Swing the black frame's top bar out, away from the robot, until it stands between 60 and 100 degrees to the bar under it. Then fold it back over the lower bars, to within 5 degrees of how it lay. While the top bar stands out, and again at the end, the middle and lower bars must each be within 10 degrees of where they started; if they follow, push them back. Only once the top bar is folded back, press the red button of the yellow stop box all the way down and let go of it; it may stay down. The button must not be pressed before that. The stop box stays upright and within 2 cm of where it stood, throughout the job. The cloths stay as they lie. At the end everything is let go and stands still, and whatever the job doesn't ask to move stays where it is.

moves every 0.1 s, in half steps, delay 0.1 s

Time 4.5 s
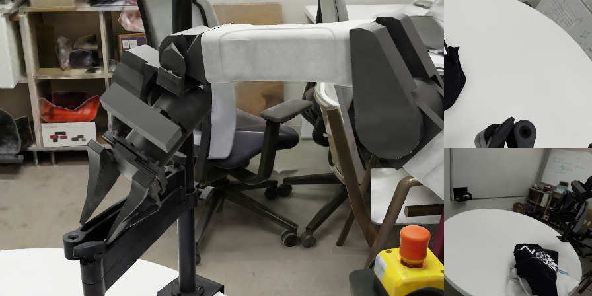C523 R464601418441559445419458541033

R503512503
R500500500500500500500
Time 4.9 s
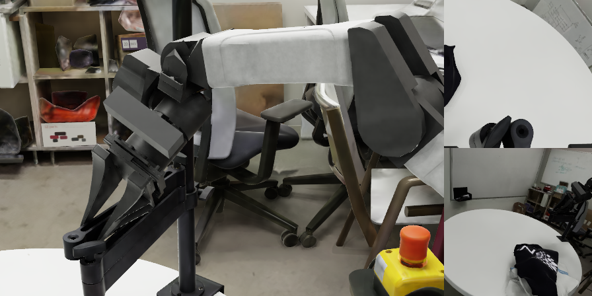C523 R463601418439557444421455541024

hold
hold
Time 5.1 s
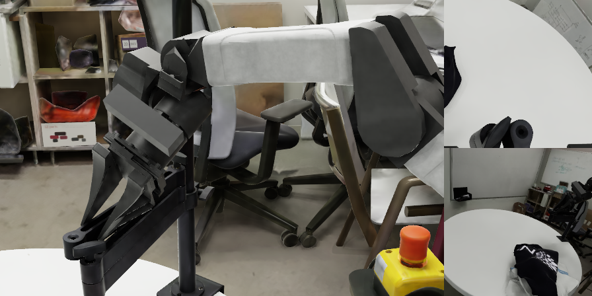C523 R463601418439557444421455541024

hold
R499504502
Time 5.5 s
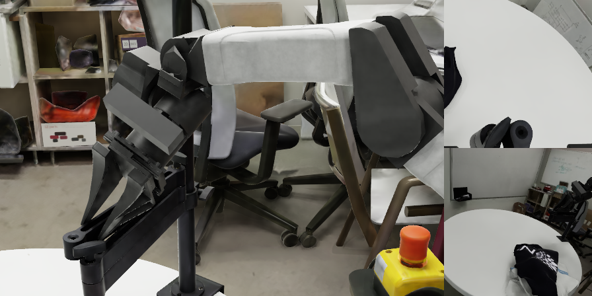C523 R463601418440557444420455541023

R442594601554518510481
R427624641569526512481
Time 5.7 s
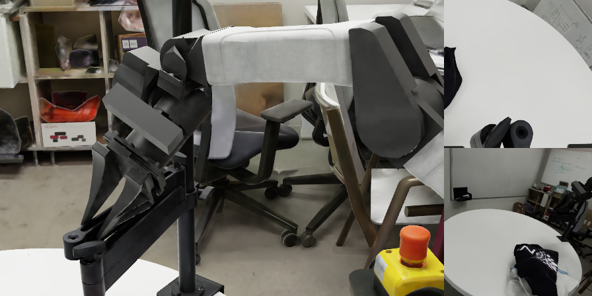C523 R463601418439557444420456541021

R433626667570540508481
R441628694572552505490
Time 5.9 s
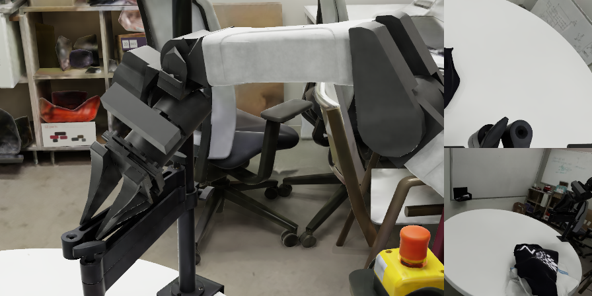C523 R462601419438556445421456544021

R438624695569556506490
R437620693567558507490
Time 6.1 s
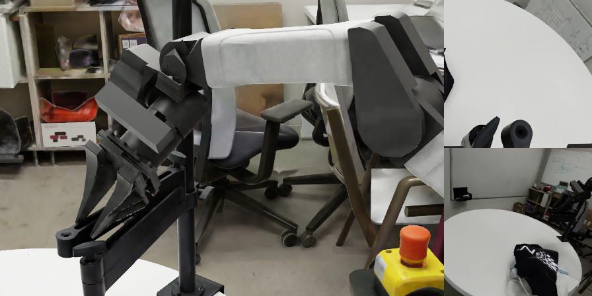C523 R461601420436556447423457547021

R437612699566562509490
R438604706567566511490
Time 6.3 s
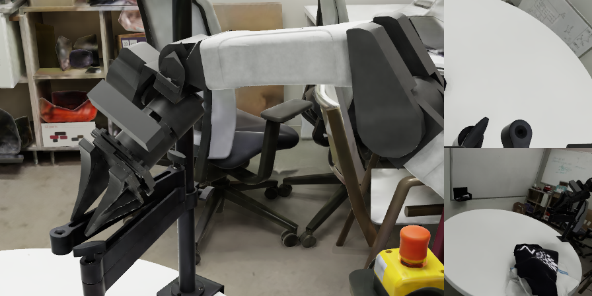C523 R459601421433555450426458552020

R437590714568570514490
R436574721566572518490
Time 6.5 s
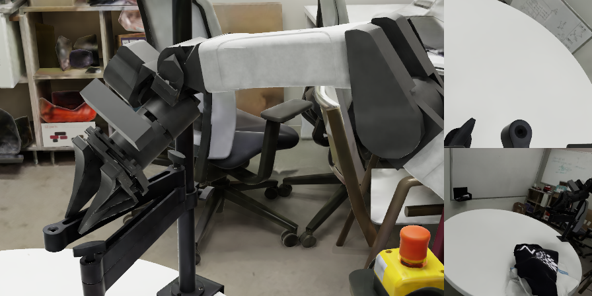C523 R457601423431554453429458556020

R440560731567576522490
R443546741568580525490
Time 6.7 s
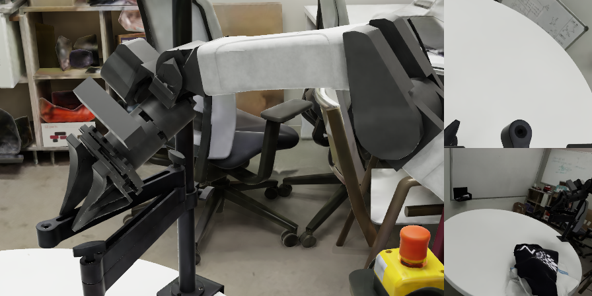C523 R454601424428553456432458560020

R449534748567582526490
R453522752568584529490
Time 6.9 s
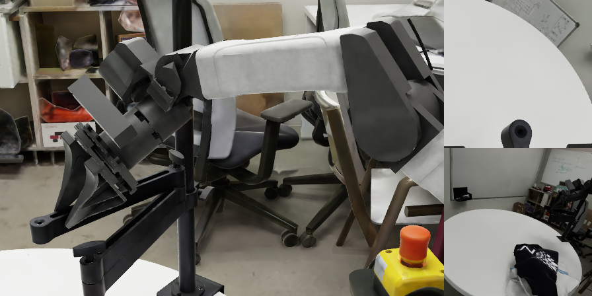C523 R452601427425552460436458565020

R457510758569588532490
R463496765570590534490
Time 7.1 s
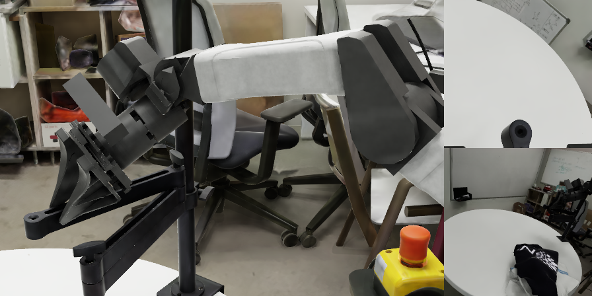C523 R450601429422551464441458569020

R470488770570592534490
R478480776569594536490
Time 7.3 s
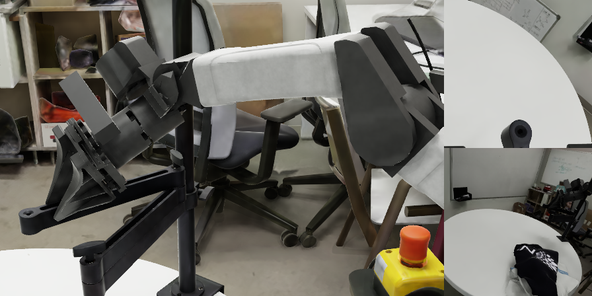C523 R448601431419549468446458573020

R482476775569594536490
R488470773569594538490
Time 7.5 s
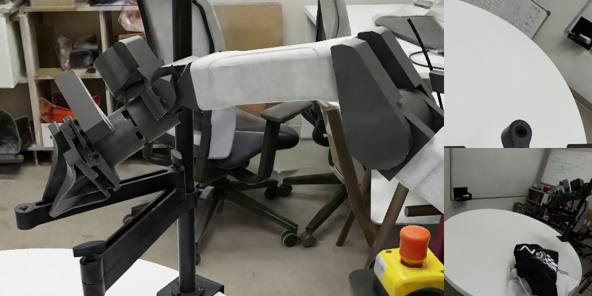C523 R446601434417548472451458576020

R496460779569596538490
R505452785570598541490
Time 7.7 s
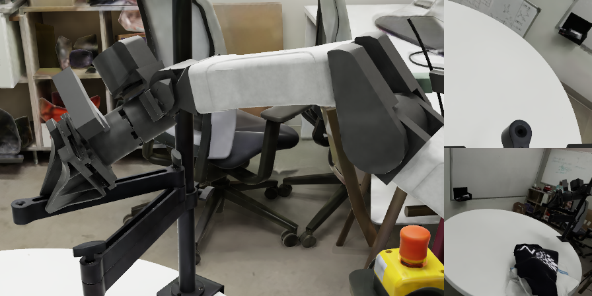C523 R444601437415547477456459580020

R512446788571600541490
R519442791571602541490
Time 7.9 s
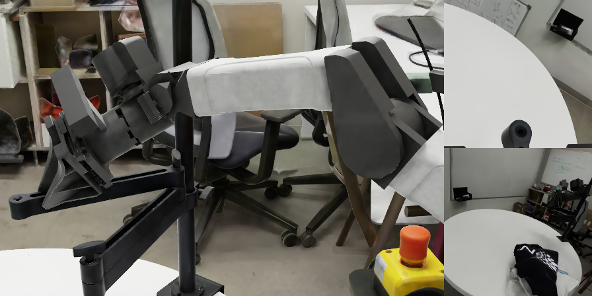C523 R443601440413545481461459583020

R529436793571604541490
R538432797573606542490
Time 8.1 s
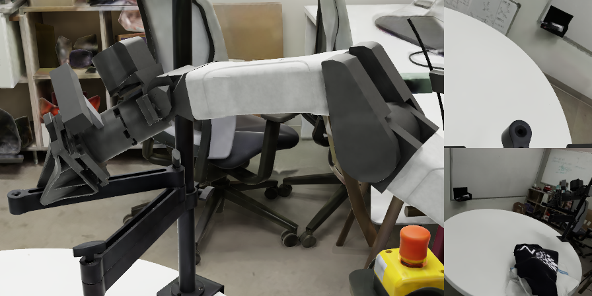C523 R441601443411544486467460585020

R548426799573608542490
R558422803573608542490
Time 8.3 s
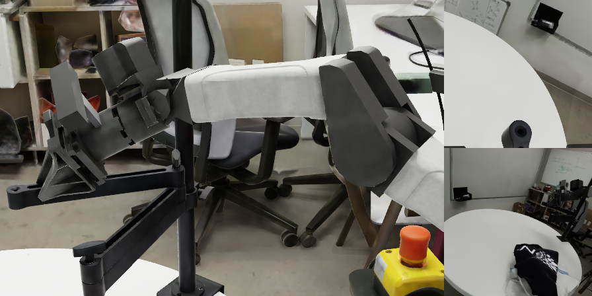C523 R440601446410542491472460587020

R567416807573610542490
R577412809573612542490
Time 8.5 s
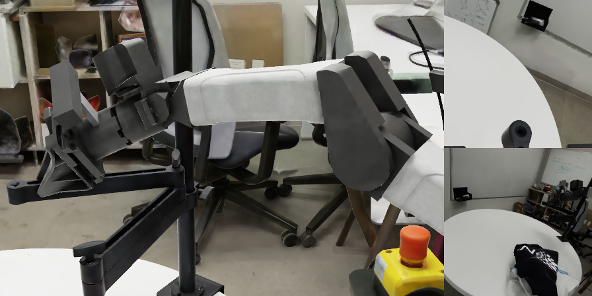C523 R439601449409541496478460589020

R589406812575616543490
R600402817575618543490
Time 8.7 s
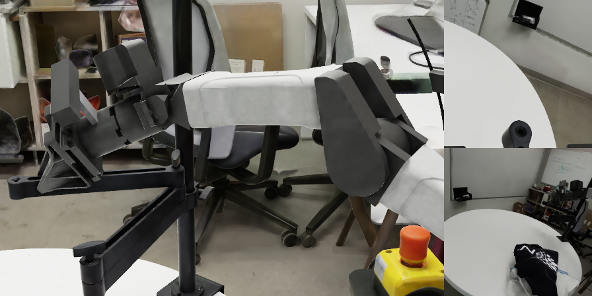C523 R439601452408539501483460590020

R613398820575620543490
R626394826577622544490
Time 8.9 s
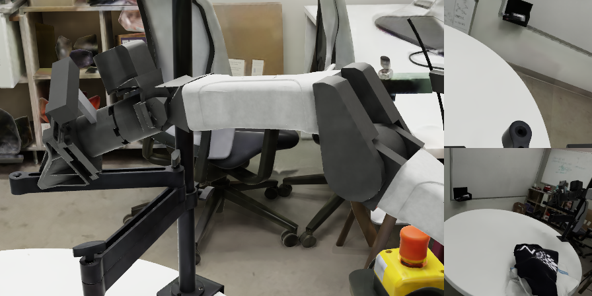C523 R438601455408538506489460591020

R637390826578624542490
R646384825578624542490
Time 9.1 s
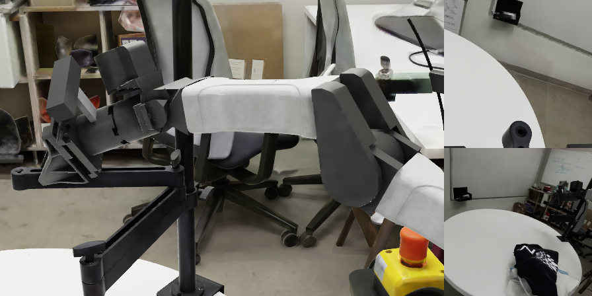C523 R438601458408537511495460592020

R652386822577622539490
R658388818576622535490
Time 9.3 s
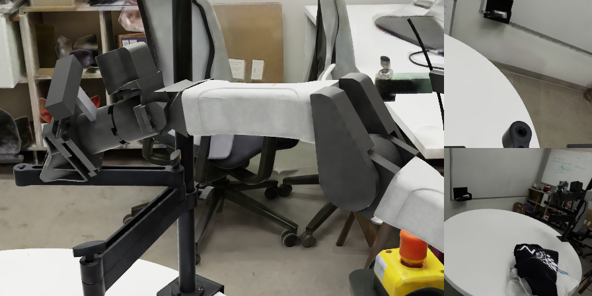C523 R438601461408536515500460592020

R662390808577618533490
R663392800577616529490
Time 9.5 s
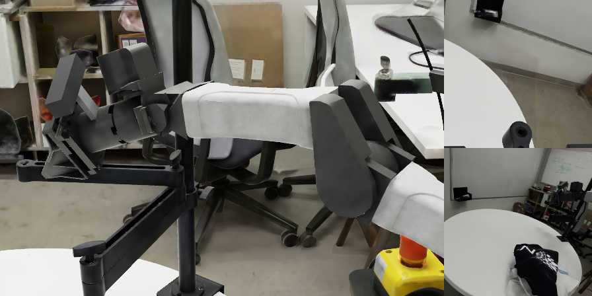C523 R438601464408534520505460592020

R605420712562578522490
R544446625546542513490
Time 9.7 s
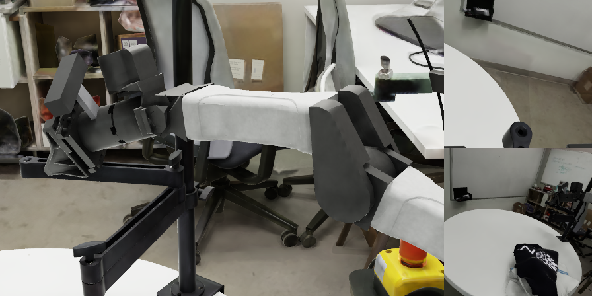C523 R438601466409533524509460591020

R510480537529510504490
R479510456511482494490
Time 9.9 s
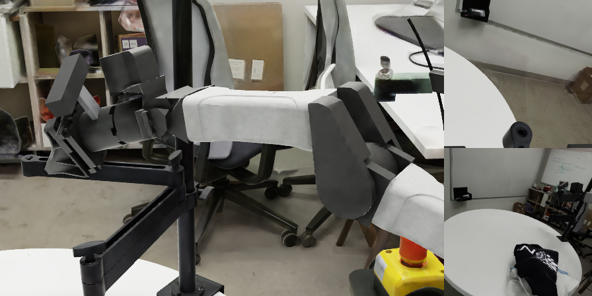C523 R438601467409532525511459591020

R482510462511484494490
R489510474511486494490
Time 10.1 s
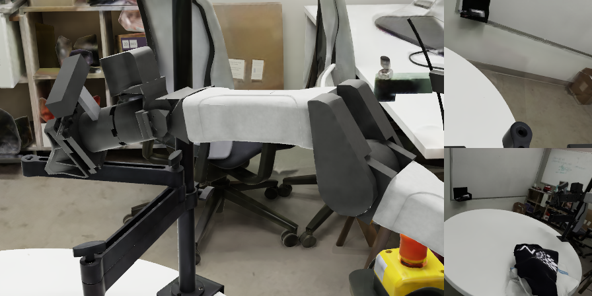C523 R438601467408531525511459591020

R491510476511488494490
R491510476511488494490
R491510476511488494490
R491510476511488494490
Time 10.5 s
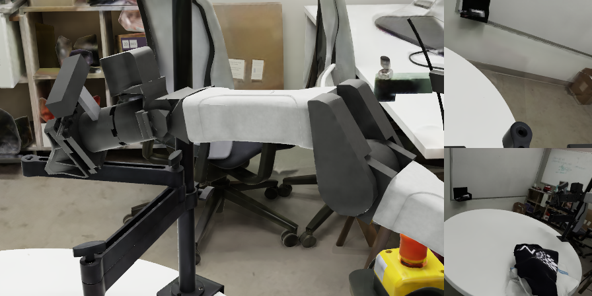C523 R438601467408531525511459590020

R490510478509488493490
R490510478507490494490
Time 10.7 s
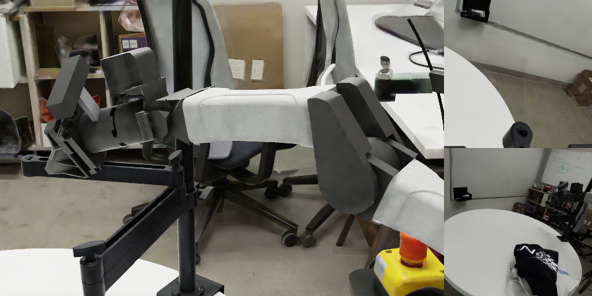C523 R438601467408531525510457590020

R492510479506490496490
R492510479504492495490
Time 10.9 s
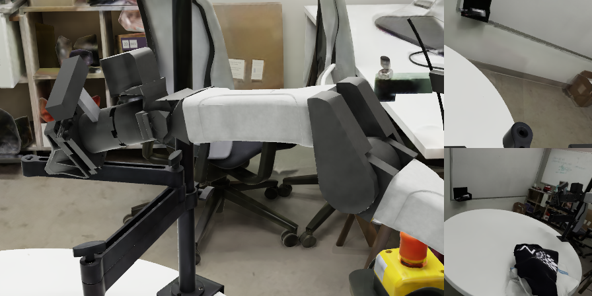C523 R438601467408531525509456589020

R492510479504492495490
R491510481502492496490
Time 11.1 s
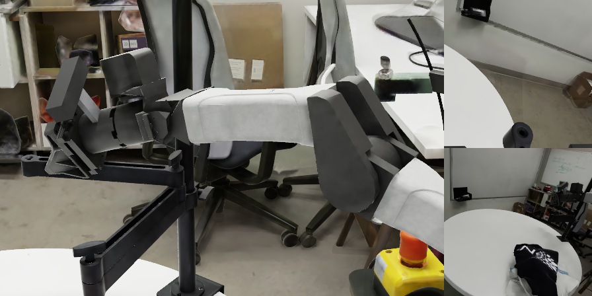C523 R438601467408531525509455589020

R493510482502492496490
R493508482500494496490
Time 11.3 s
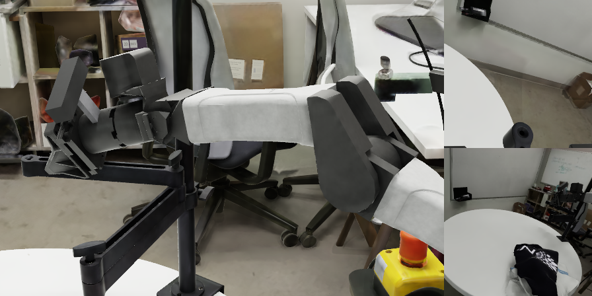C523 R438600467408531525508454589020

R491510481499494497490
R493508482499494497490
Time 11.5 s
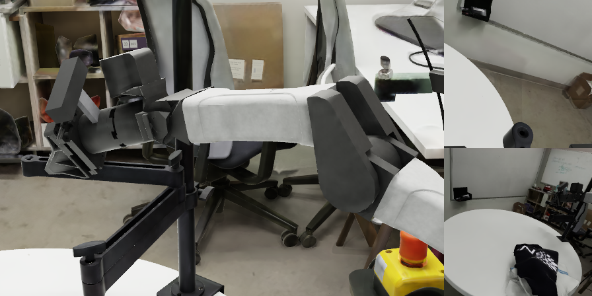C523 R438600467408531525508454588020

R493510482499494497490
R493508482499494497490
R493508482499494497490
R493510482499494497490
R493510482499494497490
R498508499498500499514
R506508518499504502512
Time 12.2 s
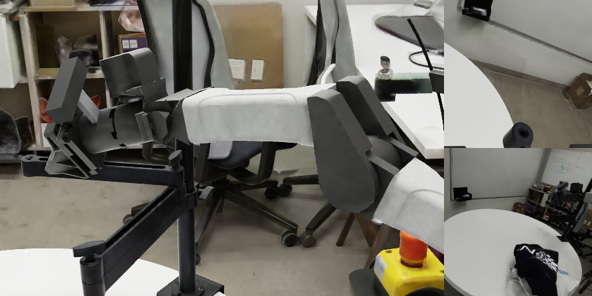C523 R438600467408531525508453588020

R504512517497504501513
R507514520492508503500
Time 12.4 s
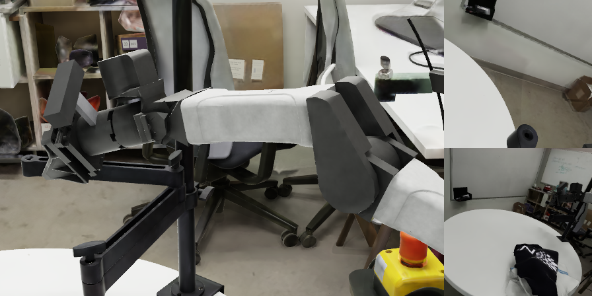C523 R438601466408532523505450586034

R508516521487510505500
R511518520485510504500
